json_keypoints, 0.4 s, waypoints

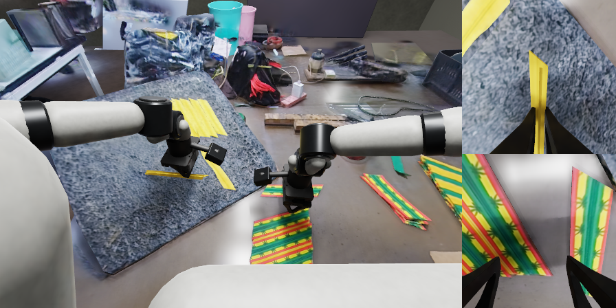R 413 -107 56, 1 1 -100, 99 -12 1, 63. L 456 178 121, -1 -1 -100, -98 21 1, 8. Base. Camera 62 59 594, 70 0 -71, 0 -100 0
{"right": {"points": [411.8, -107.3, 176.2, 371.4, -101.8, 56.0, 453.6, -111.4, 56.5]}, "left": {"points": [457.4, 179.4, 240.7, 442.7, 181.4, 120.8, 470.1, 175.5, 120.7]}, "base": [0.0, 0.0, 0.000]}

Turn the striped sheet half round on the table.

{"right": {"points": [323.8, -78.5, 176.7, 285.2, -65.0, 56.4, 365.3, -89.2, 57.1]}, "left": {"points": [457.3, 179.3, 240.6, 445.8, 180.7, 120.7, 466.7, 176.1, 120.6]}, "base": [0.0, 0.0, 0.001]}
